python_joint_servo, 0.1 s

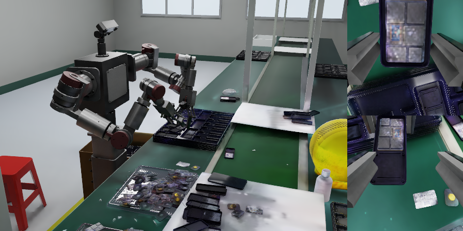R joints 155 -85 -102 -90 52 108 -14, 374 -9 153, 20 64 -74, 95 -30 0, 64. L joints 9 96 -44 -65 -68 109 30, 375 80 109, -8 -23 -97, -95 31 0, 52. Camera 937 -1617 820, -32 88 -34, 94 34 0
right.servo_j([2.700, -1.485, -1.789, -1.565, 0.901, 1.879, -0.240])
right.gripper.move(0.064)
left.servo_j([0.159, 1.678, -0.774, -1.135, -1.179, 1.897, 0.531])
left.gripper.move(0.052)

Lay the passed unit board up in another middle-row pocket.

right.servo_j([2.698, -1.487, -1.789, -1.573, 0.896, 1.882, -0.238])
right.gripper.move(0.066)
left.gripper.move(0.040)
